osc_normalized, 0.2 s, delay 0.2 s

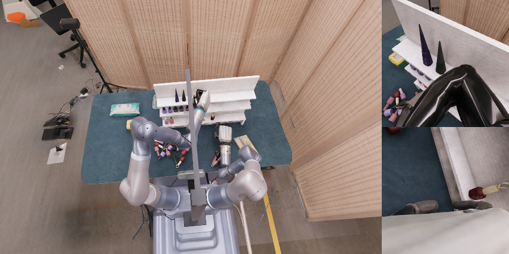R 437 -169 109, 56 57 -61, 81 -22 54, 22, tips -11 94 114, -30 116 140, -36 77 107, -45 70 82, -59 66 70. L 481 -24 409, 60 50 -63, 65 -76 2, 7, tips -2 94 107, 17 108 140, 21 79 91, 37 76 80, 50 77 62. Camera -143 14 1289, 46 -1 -89, -4 -100 0

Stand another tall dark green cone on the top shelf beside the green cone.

[0.000, 0.000, 0.000, 0.000, 0.000, 0.000, 0.44, 0.000, 0.000, 0.000, 0.000, 0.000, 0.000, 0.000, 0.000, 0.000, 0.000, 0.000, 0.000, 0.000, 0.000, 0.000, 0.088, 0.032, -0.040, 0.004, -0.003, 0.002, 1.00, 0.000, 0.000, 0.000, 0.000, 0.000, 0.000, 0.000, 0.000, 0.000, 0.000, 0.000, 0.000, 0.000, 0.000, 0.000]
